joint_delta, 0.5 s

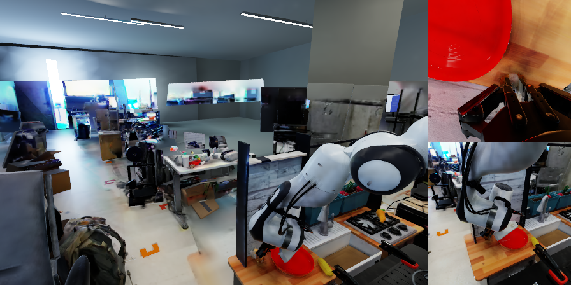R joints 31 72 -7 -87 64 177 -56, 643 210 128, 32 12 -94, -37 93 -1, 21. Camera 12 705 841, 89 -38 -23, -39 -92 0

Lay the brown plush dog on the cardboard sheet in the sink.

R453349513328530499422480
